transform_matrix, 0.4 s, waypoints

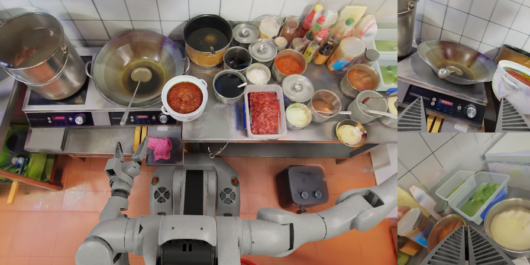R 537 -826 472, 76 -32 -56, -60 -67 -43, 1. L 357 257 363, 94 -1 -35, 11 -95 30, 119. Camera 17 -27 1405, 35 1 -94, 2 -100 0
right matrix: 0.243 -0.600 0.762 0.537 -0.665 -0.675 -0.319 -0.826 0.706 -0.429 -0.564 0.472; gripper: 0.001
left matrix: 0.338 0.106 0.935 0.357 0.319 -0.948 -0.008 0.257 0.885 0.301 -0.354 0.363; gripper: 0.119

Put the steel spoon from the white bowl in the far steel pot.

right matrix: 0.252 -0.605 0.755 0.534 -0.662 -0.677 -0.321 -0.826 0.706 -0.419 -0.572 0.423; gripper: 0.000
